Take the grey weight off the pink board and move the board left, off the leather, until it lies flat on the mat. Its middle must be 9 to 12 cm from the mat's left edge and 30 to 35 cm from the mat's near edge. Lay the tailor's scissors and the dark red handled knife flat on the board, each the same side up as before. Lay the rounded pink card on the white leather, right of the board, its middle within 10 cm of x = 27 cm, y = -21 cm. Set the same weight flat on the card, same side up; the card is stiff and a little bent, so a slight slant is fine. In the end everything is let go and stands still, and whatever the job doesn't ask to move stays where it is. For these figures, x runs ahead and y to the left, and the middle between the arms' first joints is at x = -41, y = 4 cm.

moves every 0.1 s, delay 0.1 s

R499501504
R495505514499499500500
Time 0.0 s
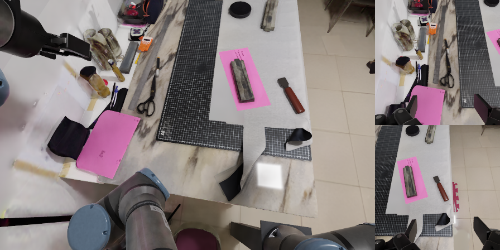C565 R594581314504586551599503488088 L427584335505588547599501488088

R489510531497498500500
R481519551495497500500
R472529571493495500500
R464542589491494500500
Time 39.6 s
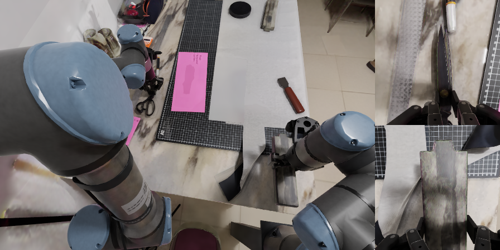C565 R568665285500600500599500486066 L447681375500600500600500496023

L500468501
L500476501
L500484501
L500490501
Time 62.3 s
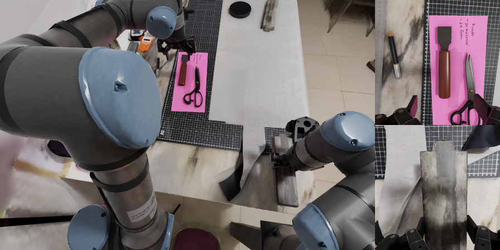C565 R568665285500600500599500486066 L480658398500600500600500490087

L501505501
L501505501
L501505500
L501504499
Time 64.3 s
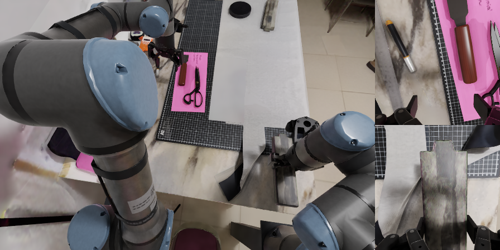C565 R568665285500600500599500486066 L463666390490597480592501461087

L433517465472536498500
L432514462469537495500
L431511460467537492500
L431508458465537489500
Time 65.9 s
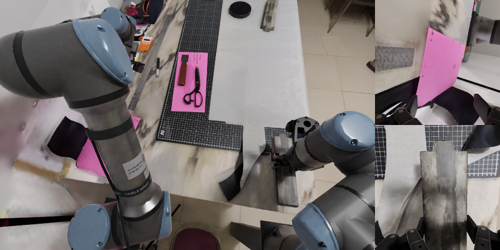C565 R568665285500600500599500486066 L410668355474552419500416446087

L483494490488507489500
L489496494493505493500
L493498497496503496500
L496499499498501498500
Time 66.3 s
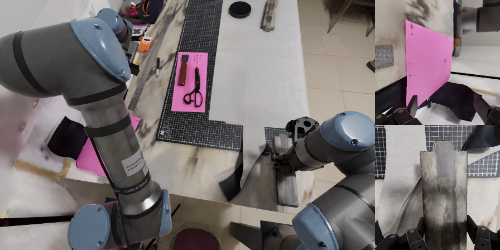C565 R568665285500600500599500486066 L405666352473546415487411456087

L498500500
hold
hold
hold
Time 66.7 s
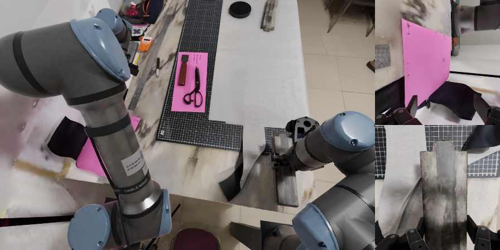C565 R568665285500600500599500486066 L405666352473545415487411457087

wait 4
L499506499
L498511498
L497517497
L497521496
L496523496
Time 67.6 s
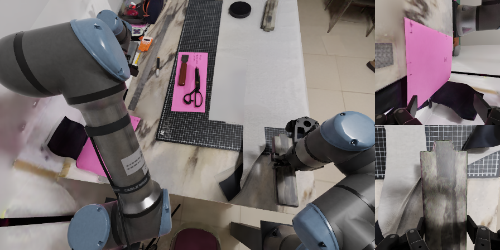C565 R568665285500600500599500486066 L404669352473545415487411457087

L496524495
L496525495
L496521496
L497521496
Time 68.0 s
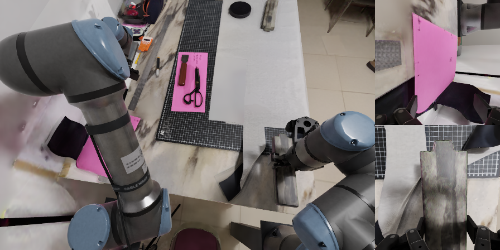C565 R568665285500600500599500486066 L403674351473545415487411457087

L498521497
L498518497
L499516496
L499511494
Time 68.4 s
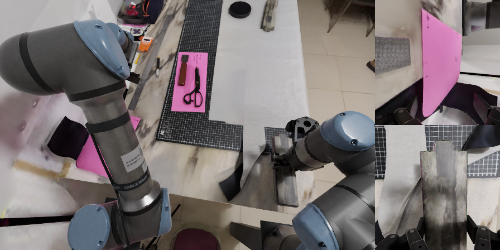C565 R568665285500600500599500486066 L403679350473545415487411457087

L499508492
L498505488
L497503485
L497500482
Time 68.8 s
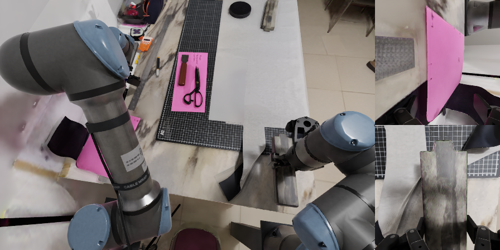C565 R568665285500600500599500486066 L403681348473545415487411457087

L497500479
L498500483
L498500488
L499500493500500500460
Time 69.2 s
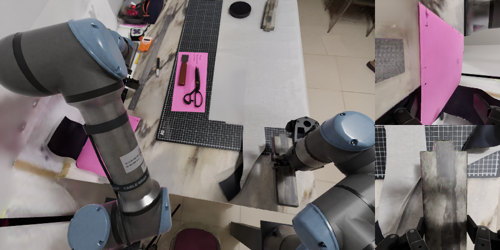C565 R568665285500600500599500486066 L402681344473545415487411457087

L499500496500500500460
L499500498500501500460
hold
L500499499500501500460
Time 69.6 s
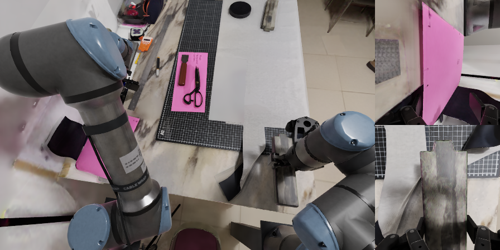C565 R568665285500600500599500486066 L402681343473545415486411457063

L500499500500500500460
L500499500500500500460
L500499500500500500460
L500499500500500500460
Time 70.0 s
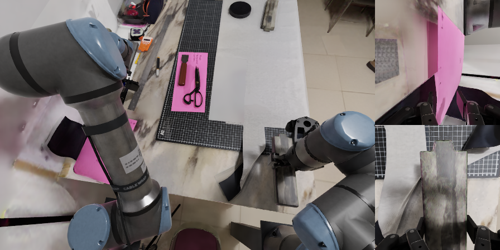C565 R568665285500600500599500486066 L402681343473545415486411457029

L500500500500500500471
L500500500500500500485
L501500500500500500488
L501500500500500500488
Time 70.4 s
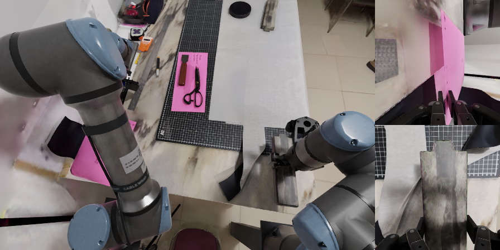C565 R568665285500600500599500486066 L402681343473545415486411457012

L500500500500500500488
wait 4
L500498500
L500496500
L500490500
L500485500
L500475500
L500467501
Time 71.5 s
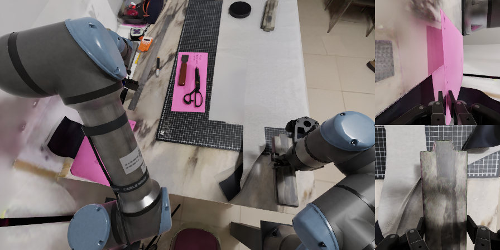C565 R568665285500600500599500486066 L402678343473545415486411457012

L500456501
L500447501
L500437501
L500429500
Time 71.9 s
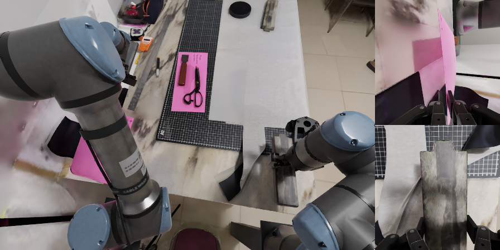C565 R568665285500600500599500486066 L402667343473545415486411457010

L508423501499499500490
L515419501
L531419503497496501491
L544420504495494502492
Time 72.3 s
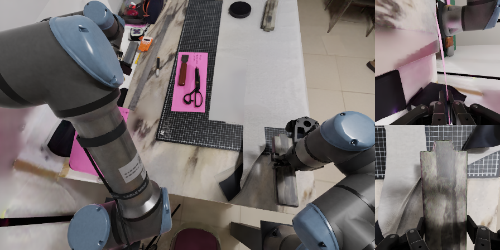C565 R568665285500600500599500486066 L404649343474544414487410458009

L538439503495495502492
L537449503495495502492
L534458503496495501492
L534462504496494501492
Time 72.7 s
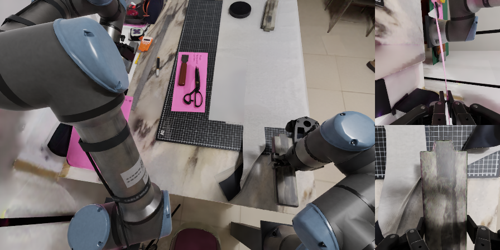C565 R568665285500600500599500486066 L413634344477541412490409461009

L535464504496494501492
L527473504497495501492
L519482503498497501492
L511490502
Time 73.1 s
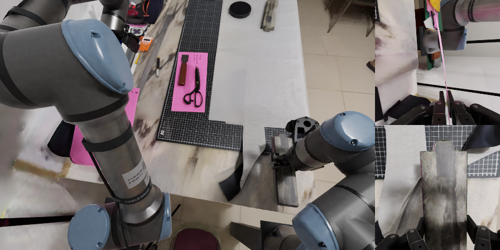C565 R568665285500600500599500486066 L421626345481538410492408463009

L505495501
L503498501
hold
hold
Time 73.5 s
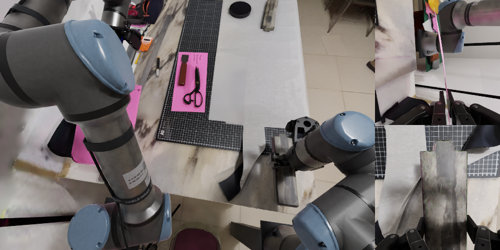C565 R568665285500600500599500486066 L422625345481538409493407463009

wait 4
L502502501500499500492
L511505503501496500492
L526511507501493500492
L544517512503488499492
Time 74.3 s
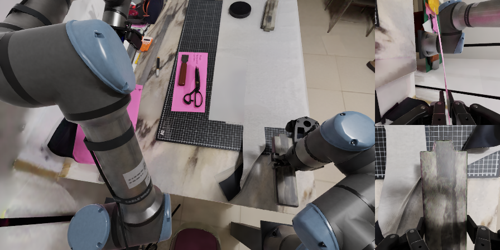C565 R568665285500600500599500486065 L424626346483538409493407463009

L564524519503483499492
L583530525504478499492
L601535531504473499492
L616538537503469499492
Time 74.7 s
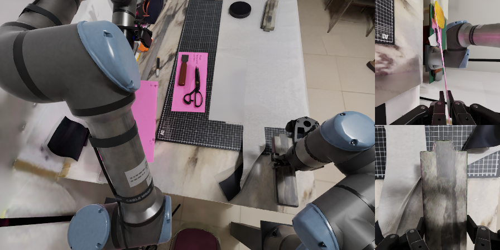C565 R568665285500600500599500486065 L437631350494540408497408460009

L593530530502475499492
L602531535501473499492
L611532539500472499492
L627534546499468498492
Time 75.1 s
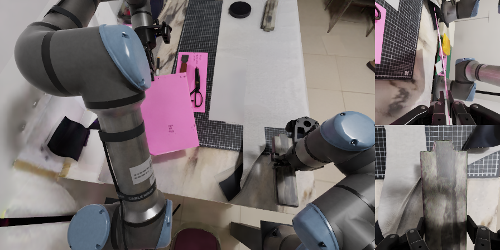C565 R568665285500600500599500486065 L462639358515542410506409459009

L603527538499474498492
L610526542497472498492
L614525545496471497492
L624525550494469496492
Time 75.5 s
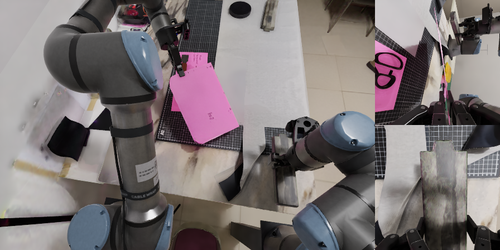C565 R568665285500600500599500486065 L492647369539540417515408463009

L599519540495475497492
L599517541494475496492
L596515541494475495492
L597514542493475495492
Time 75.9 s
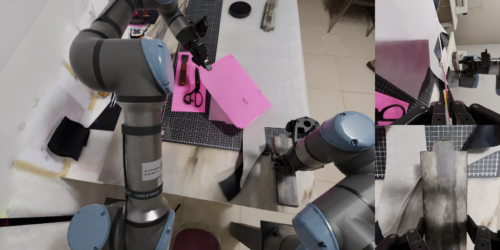C565 R568665285500600500599500486065 L515651378556535425520406470009

L594513542492476495492
L584511538492478495492
L569508532493482495492
L550506523495487496492
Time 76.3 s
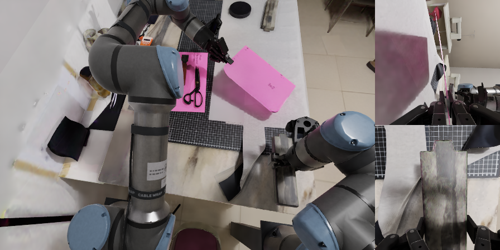C565 R568665285500600500599500486065 L537655388571528436521404480009

L532503515497492497492
L518502509498495499492
L509501505
L505500502
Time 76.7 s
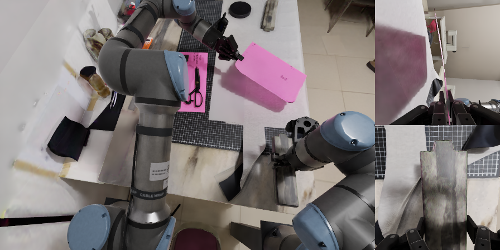C565 R568665285500600500599500486065 L546656393577524442520403485009

L502500501
hold
hold
hold
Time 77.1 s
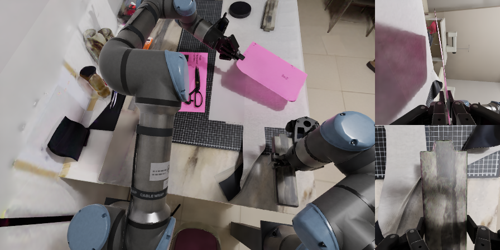C565 R568665285500600500599500486065 L547656393578524442520403486009

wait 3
L500505500501500501492
L500511500502500502492
L500518500503500503492
L500522500504500504492
L500524500504501505492
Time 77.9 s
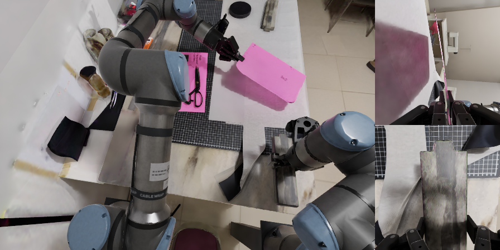C565 R568665285500600500599500486065 L547659393578527443522404484009

L500525500504501505492
L500521500503500505492
L499522501504500505492
L498522501504500505492
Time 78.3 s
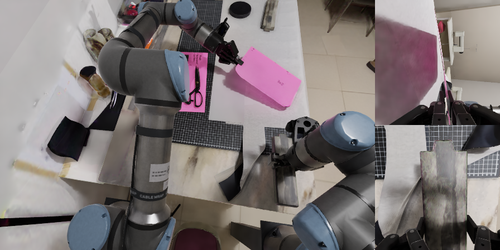C565 R568665285500600500599500486065 L547664393576531443525405482009

L497523501505500506492
L497525502505500507492
L497524501505500507491
L497524502505500507491
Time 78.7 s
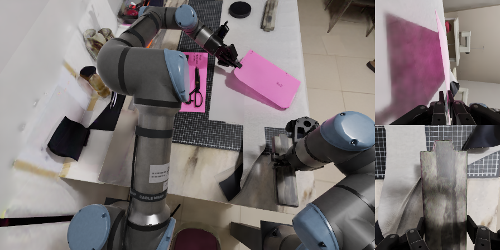C565 R568665285500600500599500486065 L546670394575537445530407478010

L497524502505500507490
L497524502505500506490
L497522502504500506490
L497520502503500505490
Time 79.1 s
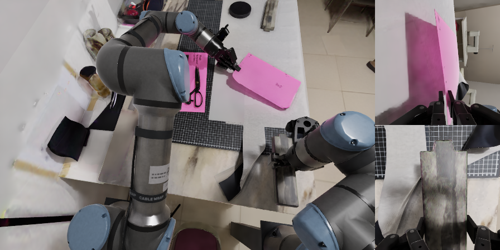C565 R568665285500600500599500486065 L546675394573544447535410474011

L498515501502501504490
L499510501
L499507500501501501515
L499505500500500501515
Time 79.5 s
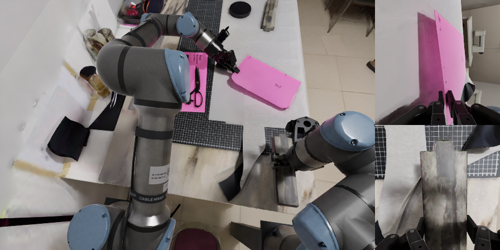C565 R568665285500600500599500486065 L545678394571547447538412472012

L500504500500500500515
L500503500500500500515
L500503500500500500512
L500502500
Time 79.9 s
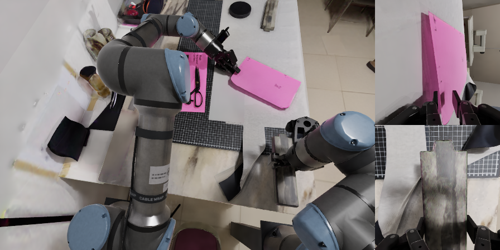C565 R568665285500600500599500486065 L545678395571547447538412472027

hold
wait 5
L495500503
L490500507
L486499510
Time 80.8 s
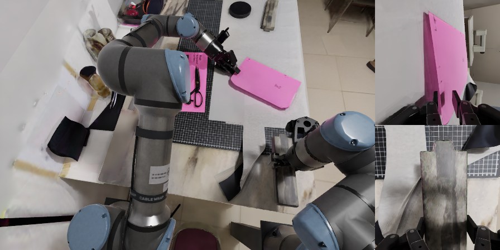C565 R568665285500600500599500486065 L545679394571547447538412472026

L482498514
L484497513
L485491512
L486484511
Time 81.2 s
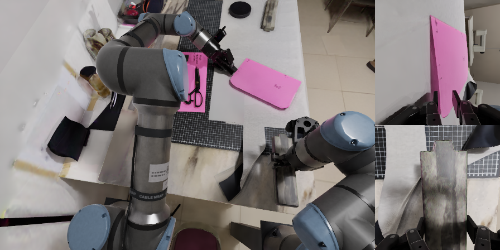C565 R568665285500600500599500486065 L541678397571547447538412472026

L478467510
L471452509
L467447507500500500540
L465446505501500500540
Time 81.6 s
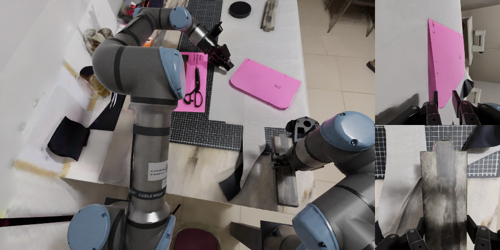C565 R568665285500600500599500486065 L536671399571547447538412473026

L466450503501500500540
L466453502501500500540
L467455501500500500540
L467456500500500500537
